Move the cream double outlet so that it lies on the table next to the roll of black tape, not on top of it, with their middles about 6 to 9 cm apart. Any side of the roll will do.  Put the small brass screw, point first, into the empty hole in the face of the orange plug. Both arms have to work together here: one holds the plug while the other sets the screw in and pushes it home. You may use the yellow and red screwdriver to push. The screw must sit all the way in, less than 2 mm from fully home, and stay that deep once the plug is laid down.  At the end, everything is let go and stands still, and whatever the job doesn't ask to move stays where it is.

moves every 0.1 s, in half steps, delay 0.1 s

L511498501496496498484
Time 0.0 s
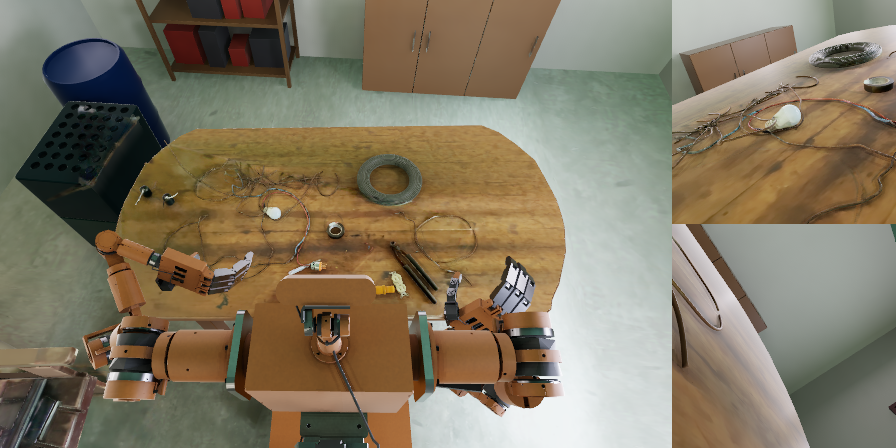C558 R605791380503536593400501503114e600790290 L386790402499536593594470513121e353774329

L527498498493494495484
L531498499493494495505e490500482
L531498499493494495500e482496479
L530496501492492494500
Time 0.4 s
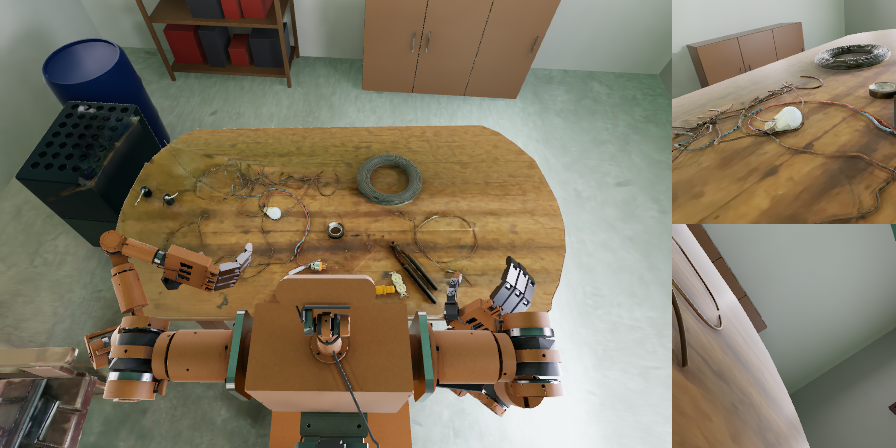C558 R605791380503536593400501503114e600790290 L391789404494541591592468520106e354775328

L530498498492494494500
L521500497495498497500e494500490
L521498497495496497492e492498488
L527498498493494495492
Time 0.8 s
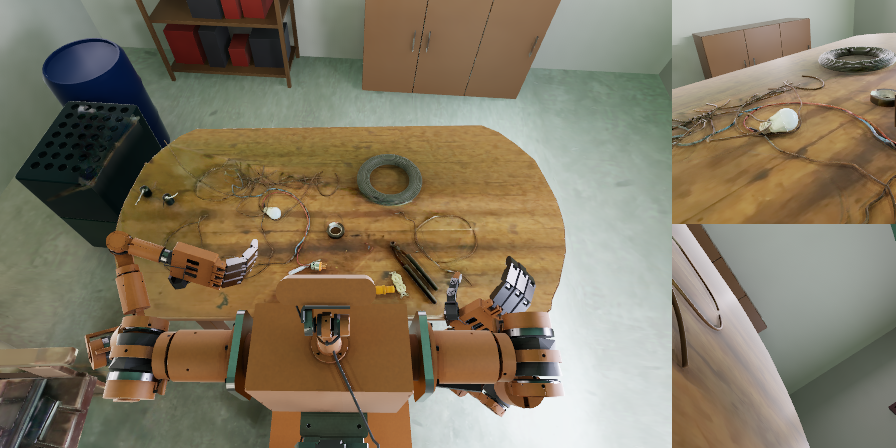C558 R605791380503536593400501503114e600790290 L395789404492546588590466526094e354775327

L531498499493494495500
L533498498492492497500
L531498499492492494500
L530498498492494494500
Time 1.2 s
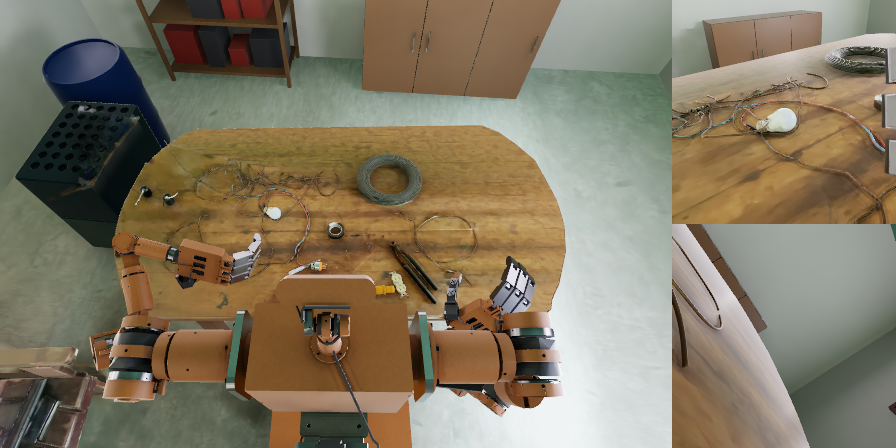C558 R605791380503536593400501503114e600790290 L401787405488551585587464533096e357777326

L520500496495498497500
L521498497495496497492
L528498499493494495492
L531496499493494495500
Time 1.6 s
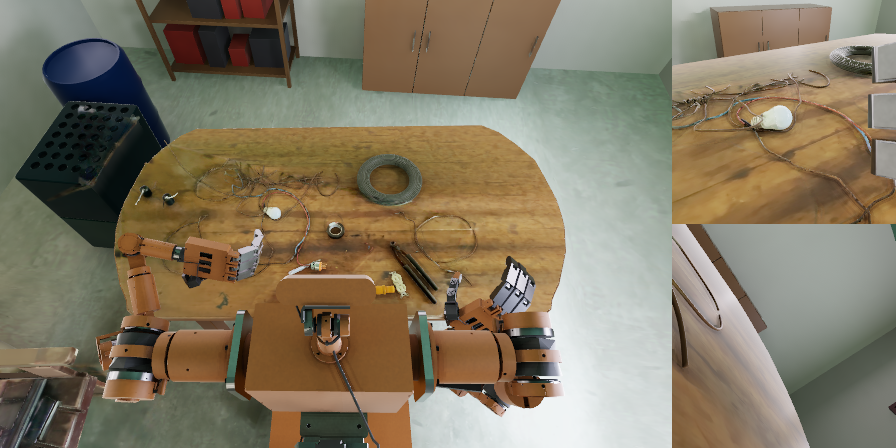C558 R605791380503536593400501503114e600790290 L406787405486555582584463539087e360779326

L531498497493494495500
L533498498493494495500
L533498498492492494500
L521498497495496497500
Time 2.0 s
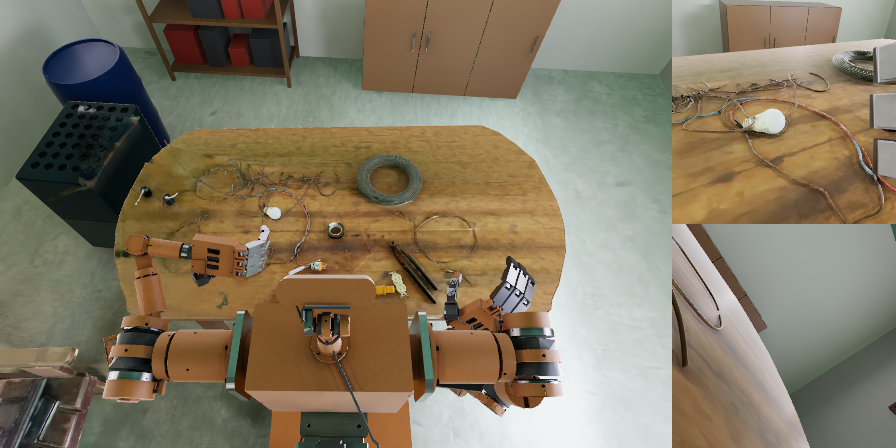C558 R605791380503536593400501503114e600790290 L412786406484560578580462546086e364780326

L521498497495496497492
L529500496493494495492
L531498499492494494500
L530498498490494495500
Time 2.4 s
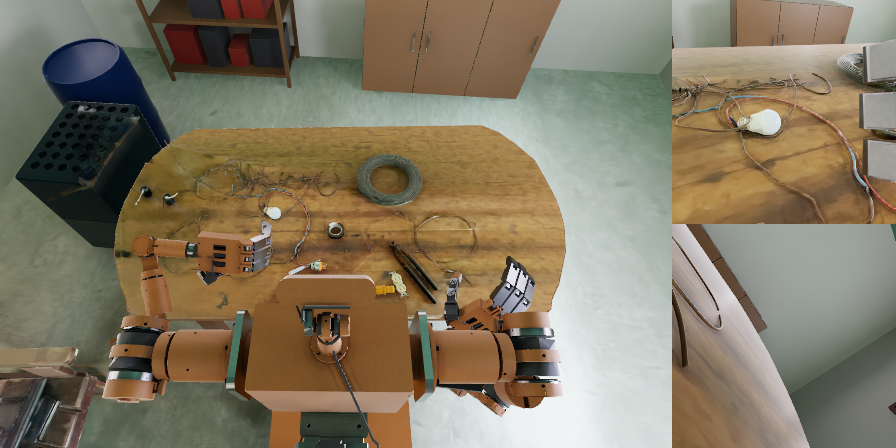C558 R605791380503536593400501503114e600790290 L416785406482564575578462551077e368782325

L530496498493492495500
L533496498493492495500
L521500497495496497500
L521500497495498497493
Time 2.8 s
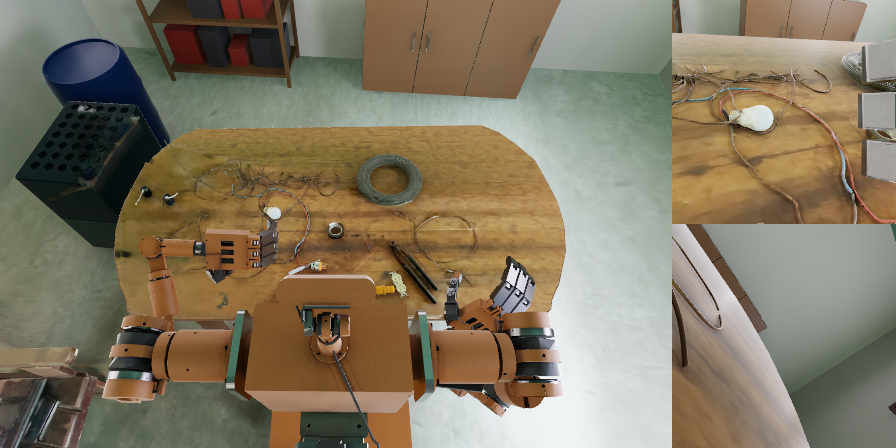C558 R605791380503536593400501503114e600790290 L421784407480568570573463557076e372783325

L529498496493494495493
L530498498493492495500
L531498497492494494500
L530498498492494494500
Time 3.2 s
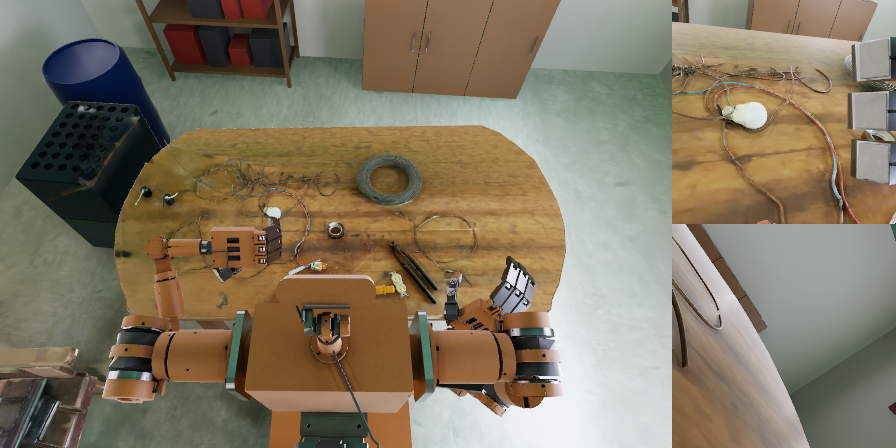C558 R605791380503536593400501503114e600790290 L427784407479573565568463563068e377784324

L531498499493494495500
L521498497495496497500
L520498496495496497493
L527500498493494495493
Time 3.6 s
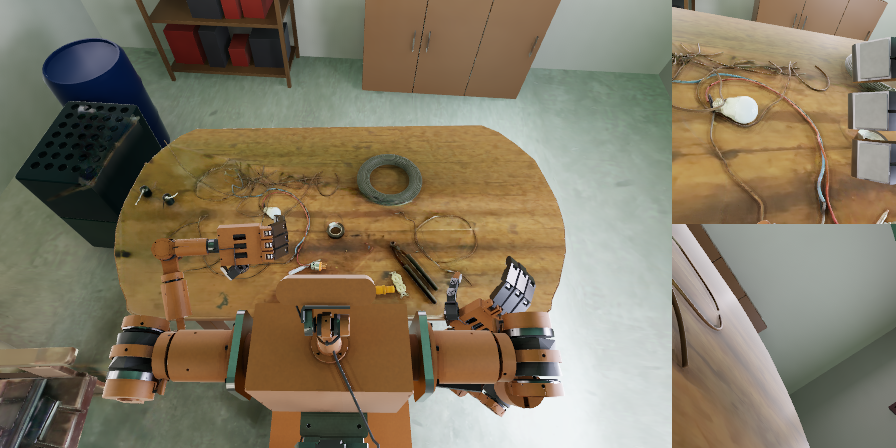C558 R605791380503536593400501503114e600790290 L431783408478576561565464567062e380785324

L533500498492492494500
L533498498490494495500
L530498498492494497500
L530498498493492495500
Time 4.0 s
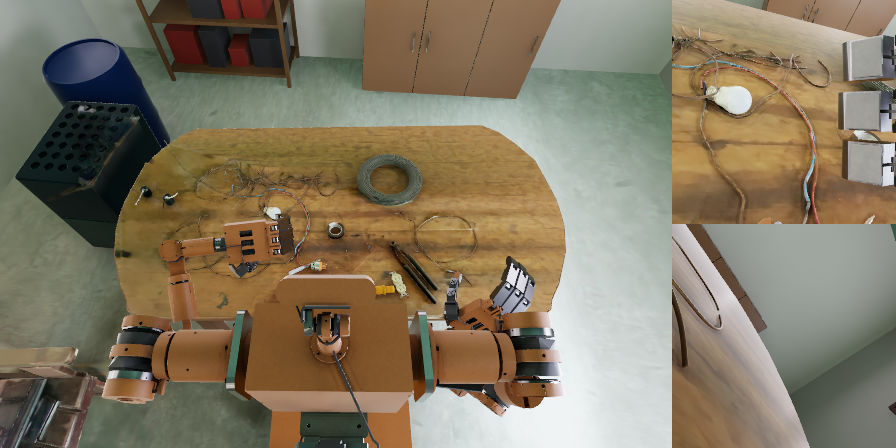C558 R605791380503536593400501503114e600790290 L437783408478581555560467573059e385786323

L520500496496496495500
L520502496495496497495
L529500496493494495495
L533500498493494495500
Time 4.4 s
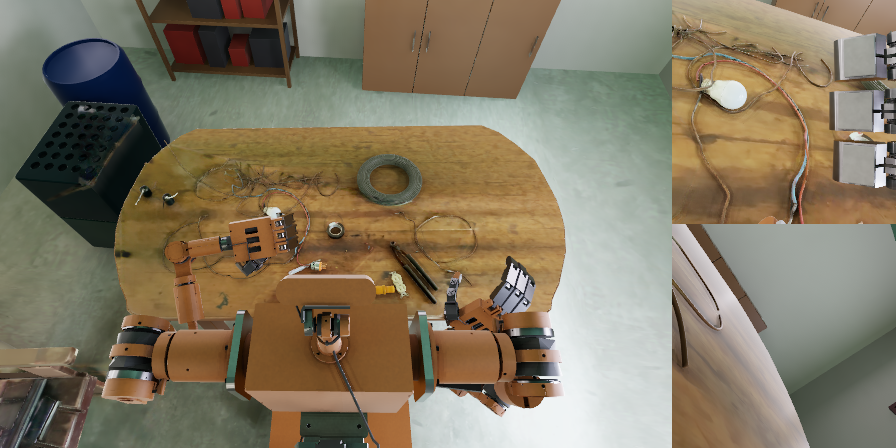C558 R605791380503536593400501503114e600790290 L442783409477584550554469578053e390787321

L531502497493494495500
L530500498492492494500
L530500498490492495500
L520500499496496498500
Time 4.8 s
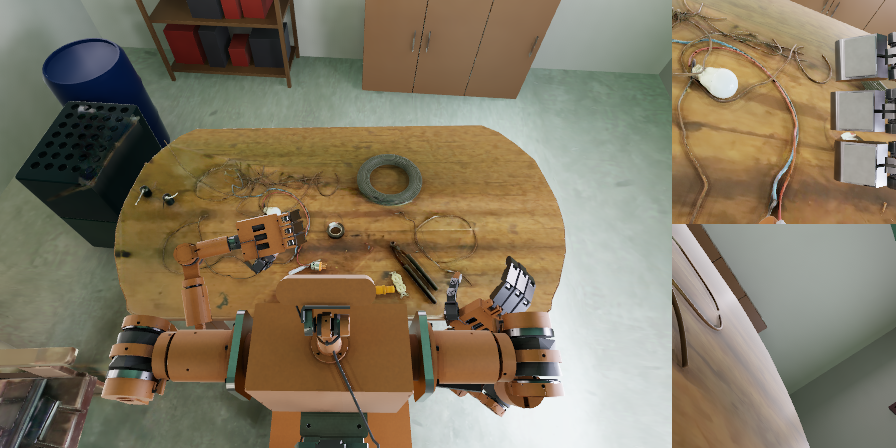C558 R605791380503536593400501503114e600790290 L448783409478588543548472583052e395787320

L521500497496496495495
L529502496493494495495
L530502498493494495500
L530502498492494494500
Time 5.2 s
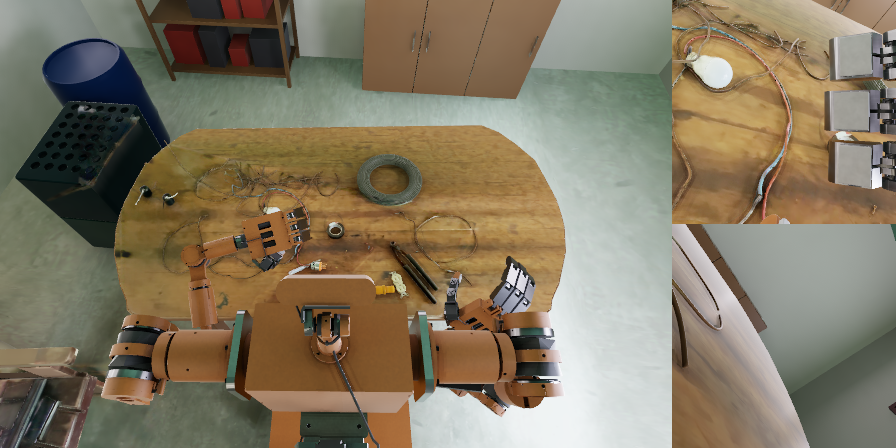C558 R605791380503536593400501503114e600790290 L452783410478589539545473585045e399787318

L531502497492492494500
L533502498492492494500
L521500497495496497500
L519502497496496498500
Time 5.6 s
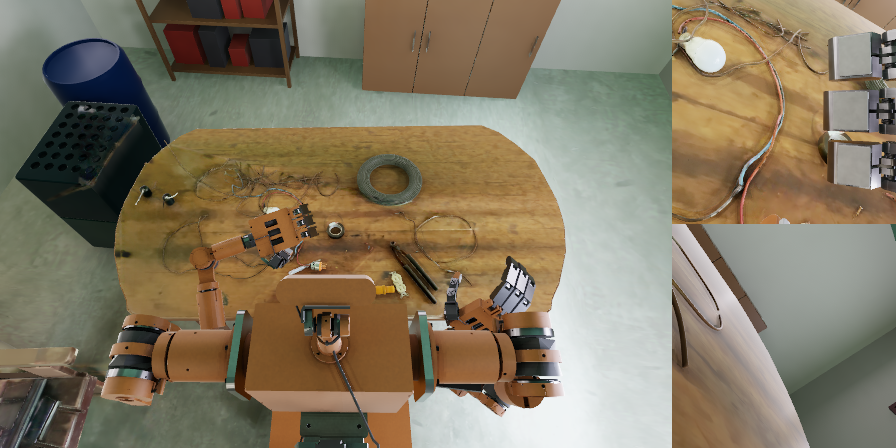C558 R605791380503536593400501503114e600790290 L458784410480592533539477589045e405787316

L527504498493494495500
L530504498492494494500
L530504498493494495500
L530504498493492495500
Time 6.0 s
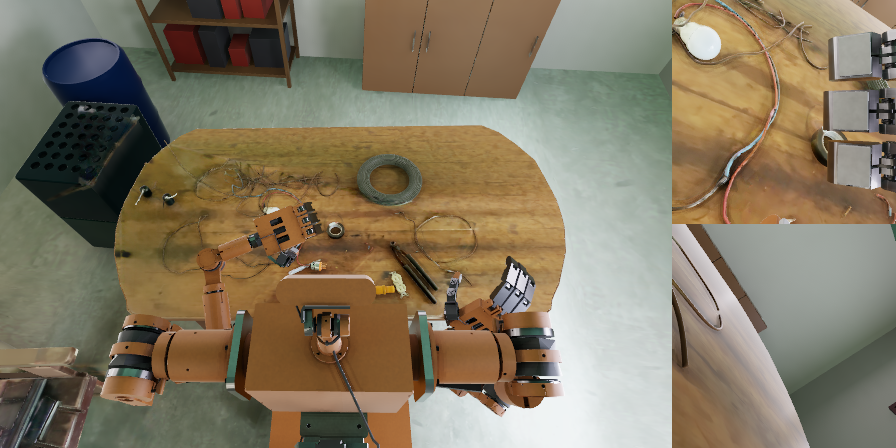C558 R605791380503536593400501503114e600790290 L463785411481594527533480592045e410787314

L531504497492492494500
L521504497495496497500e492502491
L521504497495496497495e485504492
L526506496493494495495
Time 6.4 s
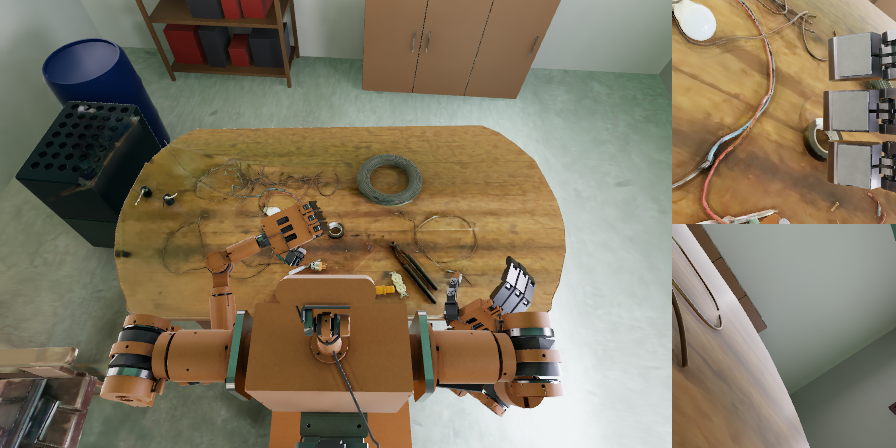C558 R605791380503536593400501503114e600790290 L468786411483596522528484595037e413786312

L528508499493494495500
L530508498492494494500
L530506498492492494500e497502487
L530506498492492494500e488504486
